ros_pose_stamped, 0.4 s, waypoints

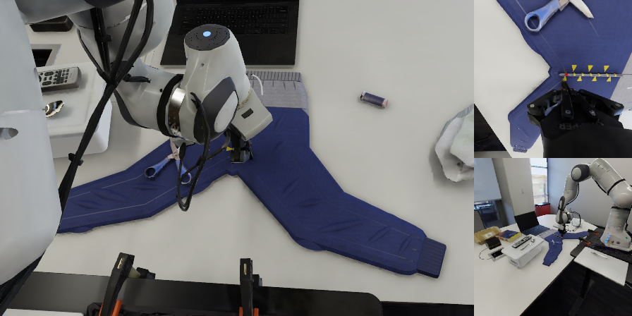R 504 -70 31, 0 -6 -100, 100 -5 0, 1. Camera 4 -199 850, 51 16 -85, 9 -99 -13
pose: {position: {x: 0.5042, y: -0.0698, z: 0.0305}, orientation: {x: 0.723, y: 0.690, z: -0.022, w: 0.022}}
gripper: {position: 0.0006}

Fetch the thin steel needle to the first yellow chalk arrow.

pose: {position: {x: 0.5051, y: -0.0565, z: 0.0322}, orientation: {x: 0.727, y: 0.686, z: -0.022, w: 0.020}}
gripper: {position: 0.0001}
